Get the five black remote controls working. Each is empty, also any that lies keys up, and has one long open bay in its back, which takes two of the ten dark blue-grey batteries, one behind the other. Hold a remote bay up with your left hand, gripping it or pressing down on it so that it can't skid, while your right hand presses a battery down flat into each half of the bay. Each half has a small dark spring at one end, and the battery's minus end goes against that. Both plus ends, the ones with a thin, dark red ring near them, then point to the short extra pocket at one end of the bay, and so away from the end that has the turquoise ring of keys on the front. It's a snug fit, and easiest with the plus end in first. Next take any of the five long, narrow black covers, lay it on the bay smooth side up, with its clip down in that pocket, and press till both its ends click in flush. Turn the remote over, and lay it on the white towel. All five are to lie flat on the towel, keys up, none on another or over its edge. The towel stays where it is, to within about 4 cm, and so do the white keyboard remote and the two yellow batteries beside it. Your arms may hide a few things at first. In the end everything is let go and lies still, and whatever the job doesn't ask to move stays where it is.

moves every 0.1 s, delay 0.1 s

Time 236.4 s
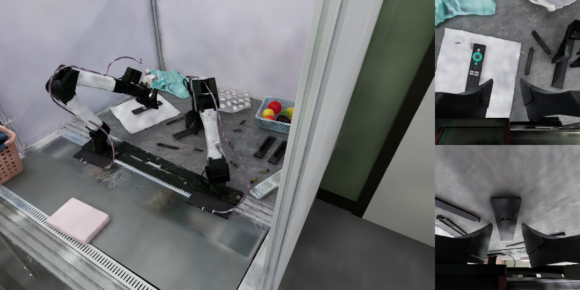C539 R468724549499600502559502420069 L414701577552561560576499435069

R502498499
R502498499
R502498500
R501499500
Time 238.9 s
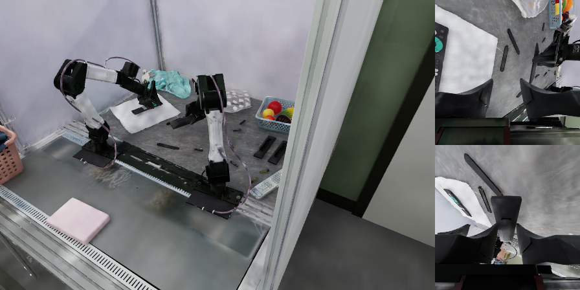C539 R465708551468587537551549429043 L421698571575560526564442450069

R478463525528493527490 L519479481477507479516
R478461524528493528490 L519477483478506479512
R479459523528493528490 L519475485479506478500
R479456523529493529490 L519474487480506477500
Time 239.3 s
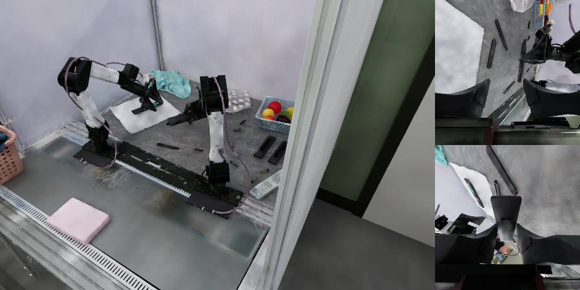C539 R462706554452572550540569440043 L425697566584553512553423466085

R480453522530493528490 L518475487480506477500
R480451520530493528490 L516478485479506478500
R481451519530492528490 L514481482478507478500
R485458516525493522490 L509486483483506484500
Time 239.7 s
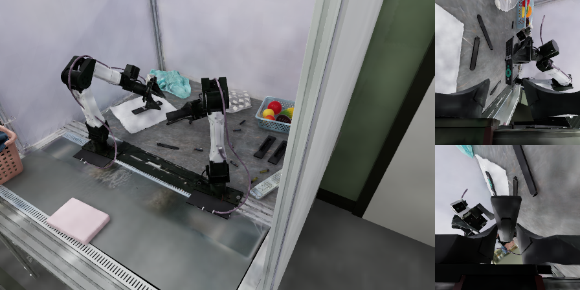C539 R458701558438549562524586455043 L430692565593538503538409481085

R487465513523493520490 L508487484484506485500
R490474509519493518490 L508485485486506485500
R490478507518493517490 L508487485486506485500
R491480505517493516490 L507489484486506486500
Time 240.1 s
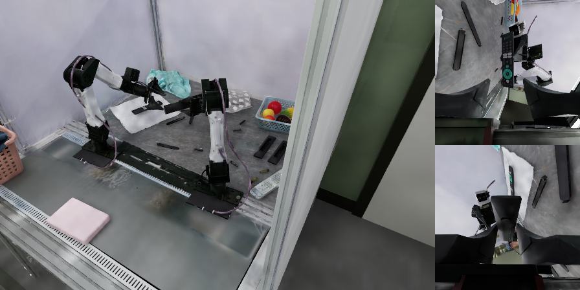C539 R455694562431527567509595471043 L433690563597526497526403496085

R492479504518493516490 L507488485487506487500
R492478503518493515490 L507486484489507487500
R492480501517494513490 L507487484491507488500
R494483499514494510490 L504489485494507491500
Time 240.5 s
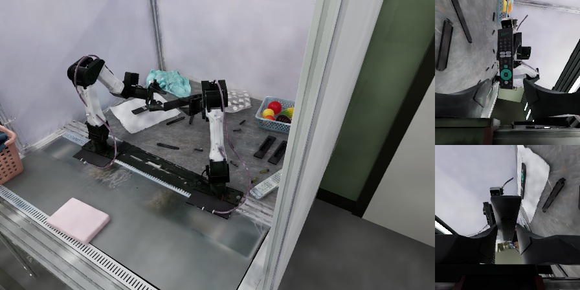C539 R454691565428511568497598481043 L435689562599515495516402510085

R495485497511495507490 L502491486497506494500
R496488496509495504490 L501492487500506496500
R496492496507495502490 L500496487500505497500
R496496496506495502490 L500498487500505498500
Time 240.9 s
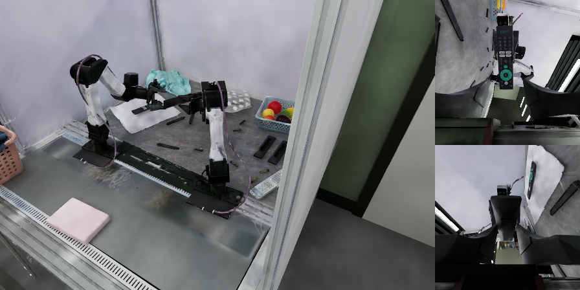C539 R453688565427503568492599487043 L436686561599510494511401513085

R496497496505496501490 L500500487500505498500
R496498497505496501490 L500501488500505499500
R498497499504498501490 L500500492500503499500
R499496500503499501490 L500501497
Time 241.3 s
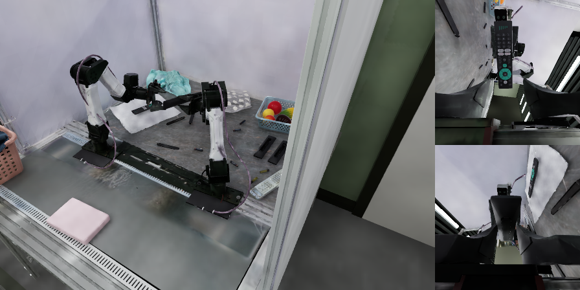C539 R453688564425501566491599489043 L436686559599508490509401513085

R500496501
R500496502
R500497502
R500498502
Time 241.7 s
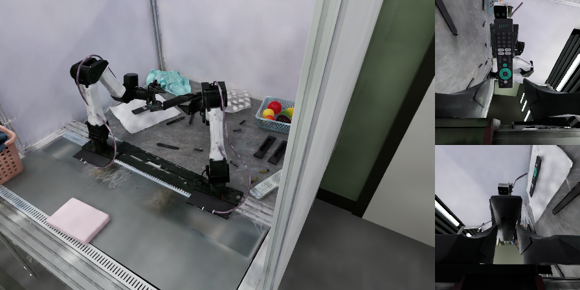C539 R452688564424499565490599491043 L436686558599507489509401512085

R501499502
R501499502
R500499502
R500499502
R500499502
R501499502
hold
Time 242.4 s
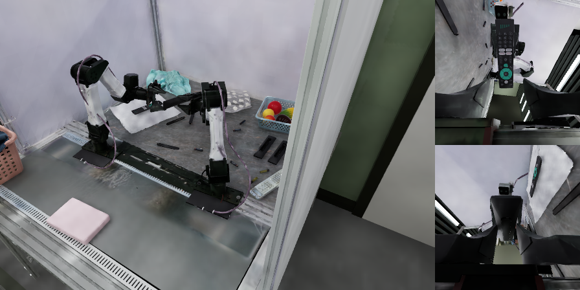C539 R452687564424498565490599491043 L436686558599508489509401513085

hold
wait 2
L507501501500501501500
L514502501
L513501501
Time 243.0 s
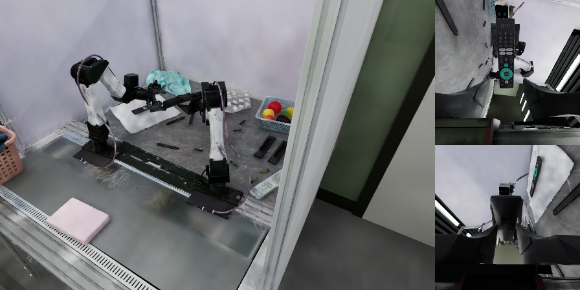C539 R452687564424498565490599491043 L436687558599508488509401513085

L515498503
L515494507503499499500
L516493508503499499500
L514492509504499498500
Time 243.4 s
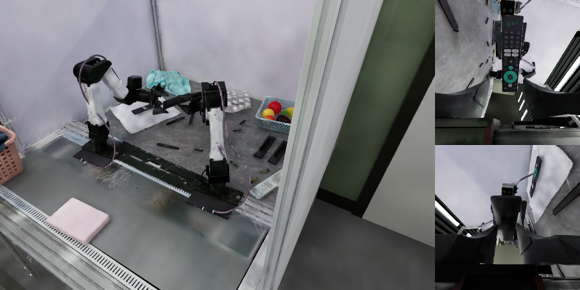C539 R452688564424499565490599491043 L440689556599510486512402516085

L512490509504499498500
L512489508505499497500
L513489508505499497500
L514490507505499497500
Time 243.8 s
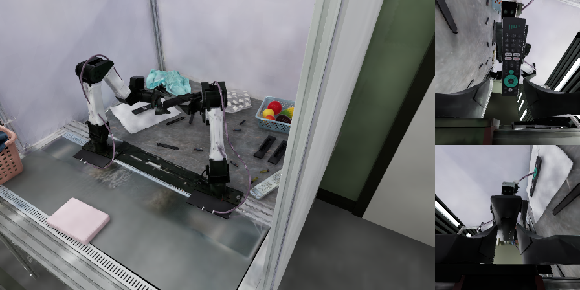C539 R452688564424499565490599491043 L442690556598510486513402517085

L513490508505498497500
L510489508505498497500
L508488509505498497500
L506488509505499497500
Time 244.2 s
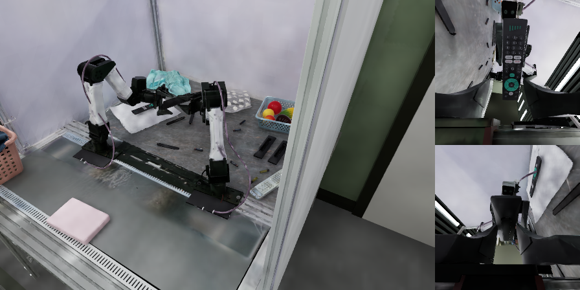C539 R452688564424499565490599491043 L445690555598510486513402517085

L505489508505499497500
L505489508505499497500
L505489507504499498500
L504491507504500498500
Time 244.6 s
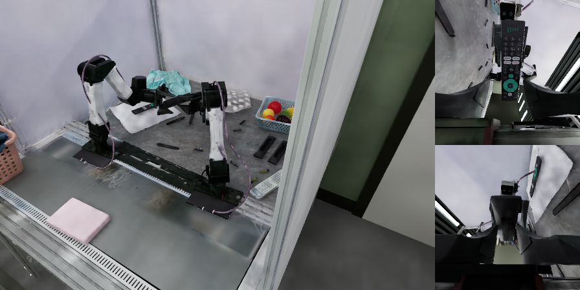C539 R452688564424499565490599491043 L445689556599510487512402516085

L503494504
L501498501
hold
hold
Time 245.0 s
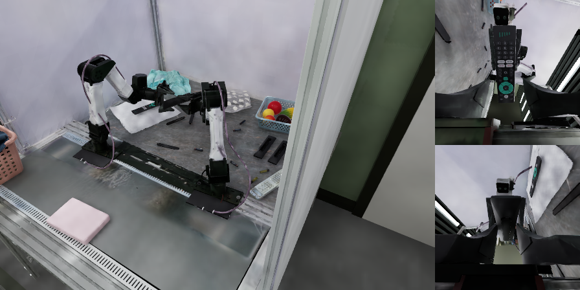C539 R452688564424499565490599491043 L446687558599508487510401513085

hold
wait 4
L499501499500500500460
L499501499499500500460
L499501499499500500460
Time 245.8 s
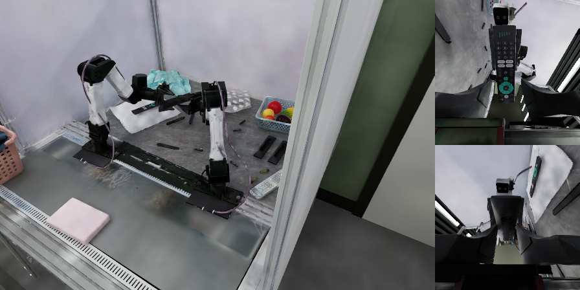C539 R452688564424499565490599491043 L446687558599508487510401512061

L499501499499500500460
L499500499499500500460
L499501499499500500460
L499501499499500500460
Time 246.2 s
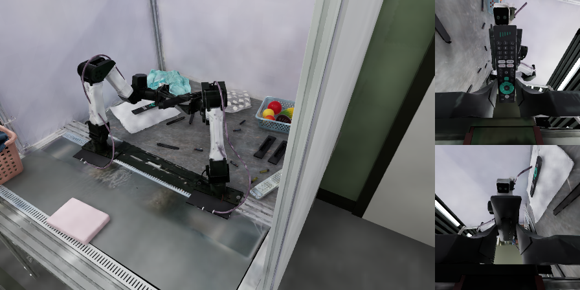C539 R452687564424498565490599491043 L446687558599508487510401512044

R500501499501500499519
R500500500501500499519
R500500500501500499518
hold
